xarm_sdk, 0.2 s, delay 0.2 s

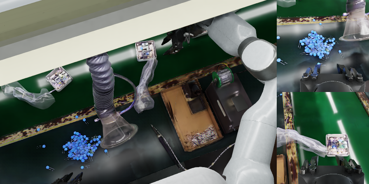R 611 -290 119, 11 46 -88, 97 -22 0, 50. L 230 220 122, 38 -43 -82, -31 -89 33, 44. Camera 126 2 1327, 27 -10 -96, -34 -94 0
right.set_servo_cartesian([610.9, -290.2, 119.2, 179.8, -28.0, 77.2])
right.set_gripper_position(473)
left.set_servo_cartesian([229.5, 220.3, 121.6, 158.0, -28.2, -8.1])
left.set_gripper_position(422)

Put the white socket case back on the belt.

finish()
